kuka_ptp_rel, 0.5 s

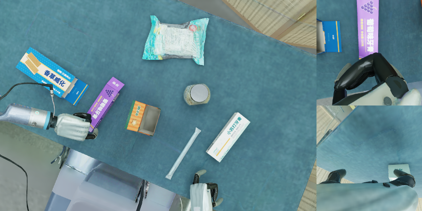R joints 3 -77 0 -94 -100 65 -79, 264 -348 65, 37 -48 -79, 61 77 -18, 98, tips -12 74 131, -25 161 133, -25 77 86, -40 78 73, -56 70 69. L joints -54 -71 13 -77 132 63 12, 297 156 90, 13 -3 -99, -20 -98 0, 76, tips 10 78 128, 26 143 143, 32 71 99, 44 75 81, 57 70 67. Camera 407 -81 1086, 5 2 -100, 39 -92 0

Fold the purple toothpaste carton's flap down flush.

R: GRIP(102.4)
L: PTP_REL {A1 -8.53, A2 10.63, A3 -4.57, A4 -18.52, A5 -16.38, A6 -23.53, A7 -2.73}
L: GRIP(101.6)
L: SET_thumb({thumb_x 0.9, thumb_y -8.6, thumb_z 4.7})
L: SET_index({index_x -0.9, index_y 10.0, index_z -1.9})
